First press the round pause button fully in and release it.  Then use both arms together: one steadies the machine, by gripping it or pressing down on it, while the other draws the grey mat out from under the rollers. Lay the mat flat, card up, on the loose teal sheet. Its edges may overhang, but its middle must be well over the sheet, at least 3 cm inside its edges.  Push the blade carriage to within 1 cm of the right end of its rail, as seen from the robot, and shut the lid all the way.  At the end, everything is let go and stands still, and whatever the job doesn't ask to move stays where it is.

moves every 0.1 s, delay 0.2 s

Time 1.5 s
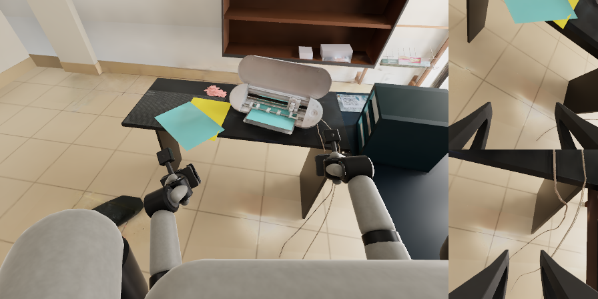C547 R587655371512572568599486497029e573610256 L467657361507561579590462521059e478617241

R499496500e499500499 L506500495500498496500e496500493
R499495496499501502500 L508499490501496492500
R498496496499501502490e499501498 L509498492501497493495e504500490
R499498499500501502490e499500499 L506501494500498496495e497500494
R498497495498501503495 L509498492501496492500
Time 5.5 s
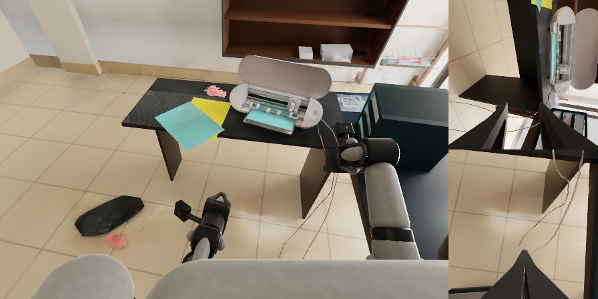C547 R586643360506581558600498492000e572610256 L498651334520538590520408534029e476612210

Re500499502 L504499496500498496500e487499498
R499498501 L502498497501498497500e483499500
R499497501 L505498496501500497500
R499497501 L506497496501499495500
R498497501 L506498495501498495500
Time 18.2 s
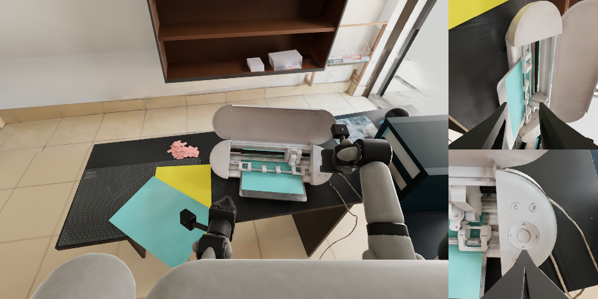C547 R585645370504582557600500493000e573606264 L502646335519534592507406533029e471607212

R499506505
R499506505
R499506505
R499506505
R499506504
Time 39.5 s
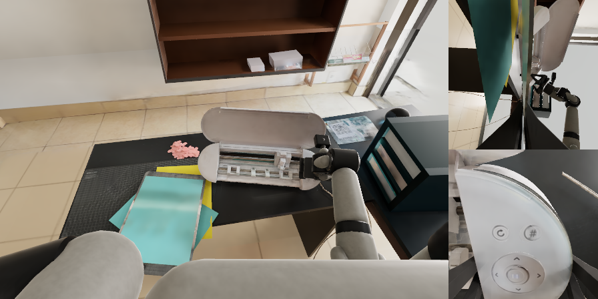C547 R576657371505584554599501489069e561607267 L448658295556508583503400508002e410564240

R498500498
R499499498
R499497499
R499496499500499498490
R499494500
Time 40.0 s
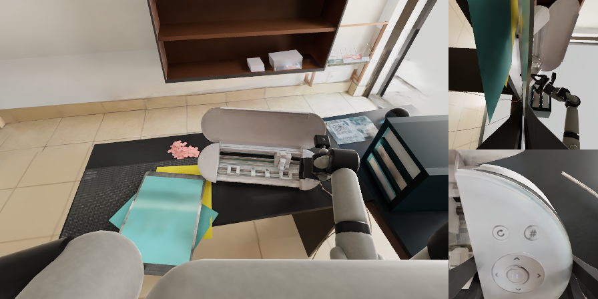C547 R576657371505584554599501488069e561608266 L448658295556508583503400508002e410564240

R500493500
R500493501500499498490
R504493502
R508494504
R512494505
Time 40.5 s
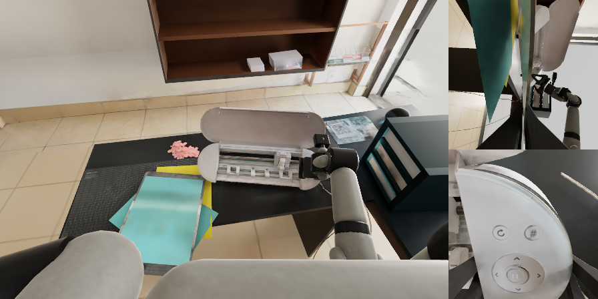C547 R576656371506584554599500489069e561607267 L448658295556508583503400508002e410564240

R514494506500500499490
R516494506
R519492507
R522491507501502498490
R525491507502502497490
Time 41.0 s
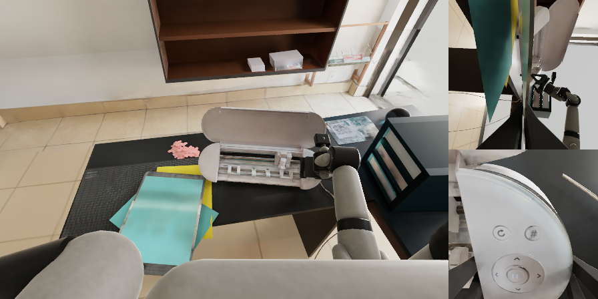C547 R577657372504585553600501490069e562607268 L448658295555508583503400508002e410564240

R526491508502502497490
R500500500500500500490 B500500500
R500500500
R499500499
R497499499
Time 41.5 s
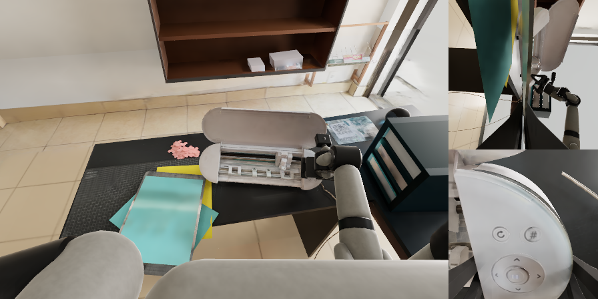C547 R577657371504586552600502491069e563607268 L448658295556508583503400508002e410564240

R499500498
hold
hold
R499498499
R499496499
R500494499500500498490
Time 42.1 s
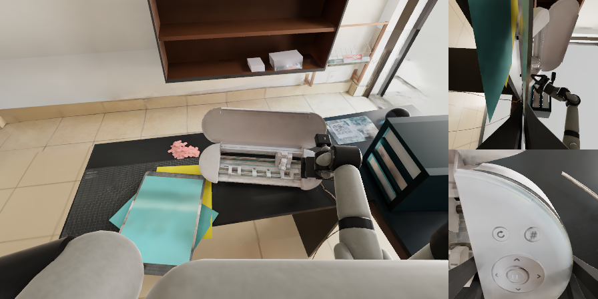C547 R577657371504586552600501490069e563607268 L448658295556508583503400508002e410564240

R500492500
R500491500499500497490
R500491501
R501490501500499497490
R501489502
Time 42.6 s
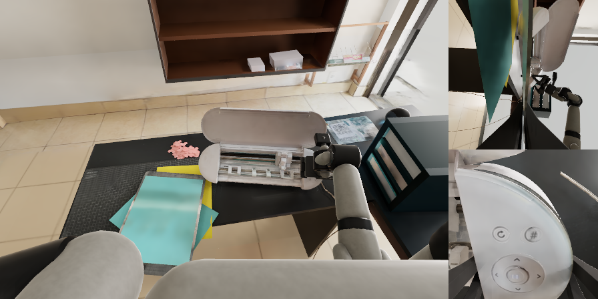C547 R577655370506586551599499490069e562607268 L448658295555508583503400508002e410564240

R500490502500500498490
R501492502
R501493502
R501494503
R501494503
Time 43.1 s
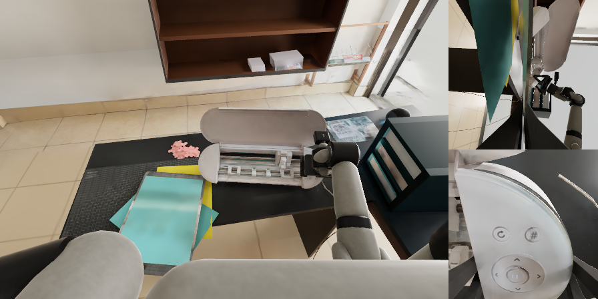C547 R576653370508586550599497490069e562607268 L448658295555508583503400508002e410564240

R501494503
R501494503
R501495503
R501495503
R501495503
R501495503
R501495503
R502495503
R503495503
R504495504
R506495506
R509495507
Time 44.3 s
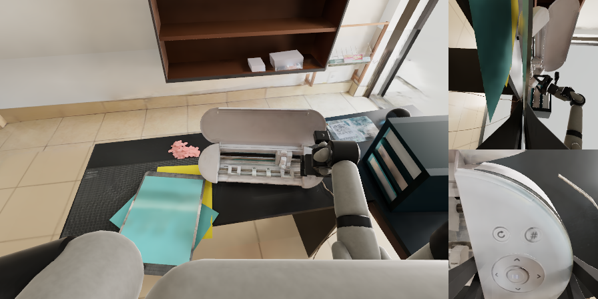C547 R576653370508586550599496490069e562606269 L448658295555508583503400508002e410564240

R511495507
R513494507
R514493507
R515492508502502500490
R516492509503502500490
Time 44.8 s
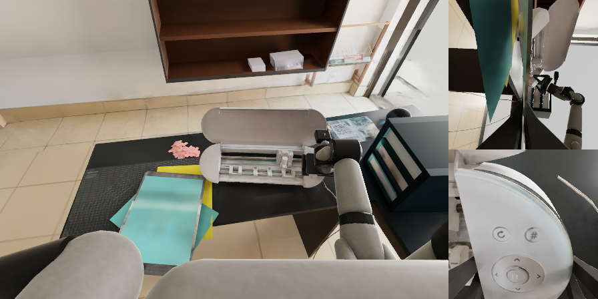C547 R578654371507587549600497492069e564606270 L448658295555508583503400508002e410564240

R517490510503502499490
R519488512504502498490
R517487512504502498490
R518486512504502498490
R519485513504502497490
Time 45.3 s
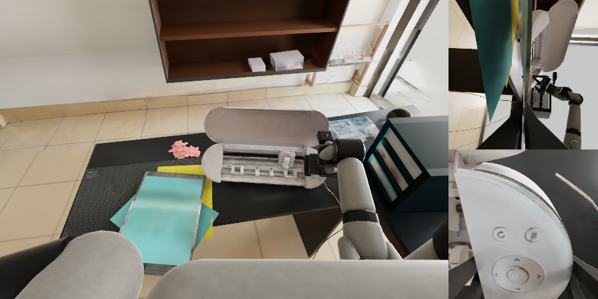C547 R580655371505588547600500491069e565605271 L448658295555508583503400508002e410564240

R519485513505502497490
R517486512505502498490
R515486511505501498490
R512486511504501498490
R511486511504501498490
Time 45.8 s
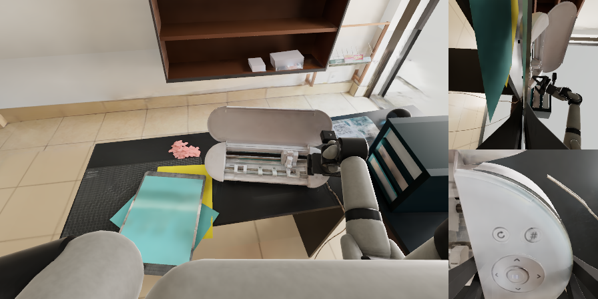C547 R583655372505588547600499490069e566604271 L448658295555508583503400508002e410564240

R510487511504501498490
R510487511504501498490
R510487511504501498490
R510487511504501498490
R510487511504501498490
R511486512505501498490
R512486513505502498490
R513485516506502498490
R515484519506502498490
R515482519507502497490
R516481519507503497490
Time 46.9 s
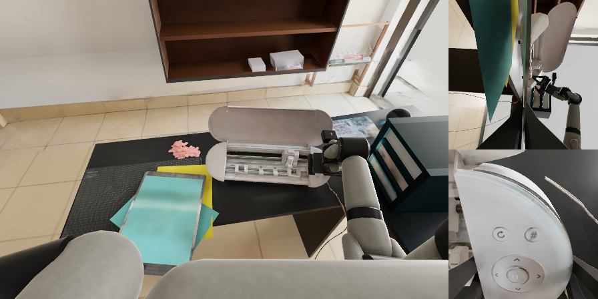C547 R583655373505588547600500490069e567604272 L448658295555508583503400508002e410564240

R513483517507502498490
R511486514506501498490
R507490511505500499490
R505493510505500500490
R504493510505500501490
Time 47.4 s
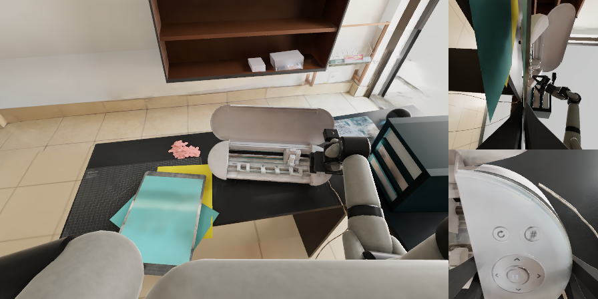C547 R585655374506587549599499489069e567604273 L448658295556508583503400508002e410564240

R503495509504500501490
R502496508504500501490
R501497507504499501490
R501498506504499501490
R500499505503499501490
